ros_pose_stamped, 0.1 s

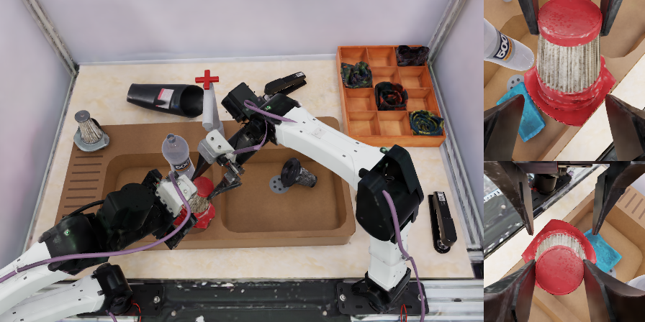R 191 87 228, -57 76 -31, 74 64 22, 48. L 159 144 193, 63 -53 -57, -74 -64 -21, 83. Camera -167 -31 964, 49 4 -87, 0 -100 -5
right_pose: {position: {x: 0.1910, y: 0.0870, z: 0.2282}, orientation: {x: -0.277, y: -0.760, z: -0.323, w: 0.491}}
right_gripper: {position: 0.0482}
left_pose: {position: {x: 0.1585, y: 0.1438, z: 0.1932}, orientation: {x: 0.786, y: -0.411, z: 0.450, w: 0.100}}
left_gripper: {position: 0.0832}

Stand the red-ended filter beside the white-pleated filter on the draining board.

right_gripper: {position: 0.0053}
left_pose: {position: {x: 0.1613, y: 0.1384, z: 0.1936}, orientation: {x: 0.776, y: -0.418, z: 0.459, w: 0.108}}
left_gripper: {position: 0.0828}
